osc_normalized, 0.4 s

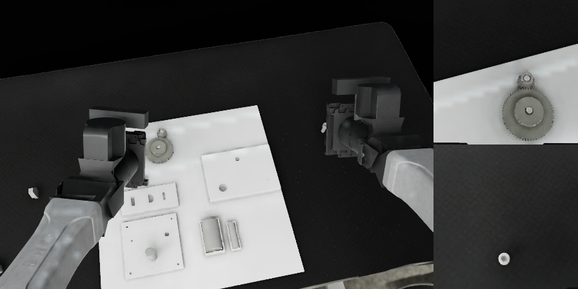R 445 -320 62, 66 -10 -74, -16 -99 -1, 32. L 479 90 64, 67 -22 -71, -32 -95 0, 11. Camera 145 -1 763, 44 -10 -89, -22 -98 0

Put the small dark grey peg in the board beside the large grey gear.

[-0.001, 0.002, 0.002, 0.000, 0.000, 0.000, 0.16, 0.004, 0.000, 0.002, -0.009, -0.001, 0.000, 1.00]
